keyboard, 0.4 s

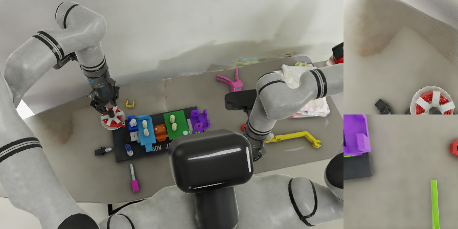R 208 817 287, 1 100 -8, 99 0 13, 12. L -180 727 420, -2 100 1, 61 0 79, 27. Camera 870, 0 88 48, 100 0 0

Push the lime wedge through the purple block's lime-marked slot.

R> a93 f18 w14 i4 q4 j1 x12
